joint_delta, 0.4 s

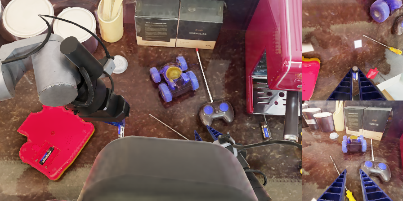R joints 26 -44 28 -140 15 22 -56, 305 -121 69, 83 44 -34, 47 -88 0, 31. L joints -65 64 -57 -118 90 71 28, 305 79 88, -1 -36 -93, -7 -93 36, 13. Camera 61 -13 931, 34 2 -94, 7 -100 0

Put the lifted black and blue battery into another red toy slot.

R500500500500500500500501 L524563508438481534555487
